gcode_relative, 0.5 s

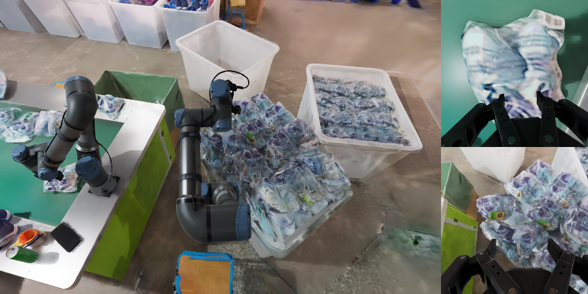R 372 -373 419, 49 0 -87, -3 -100 -1, 88. L -51 577 37, 1 0 -100, 27 -96 0, 55. Camera -433 -527 1234, 57 13 -81, 23 -97 0

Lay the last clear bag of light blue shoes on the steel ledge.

T2 G91 G1 X0.3 Y-0.4 Z-18.2 A0.0 B0.0 C0.0 S50.9
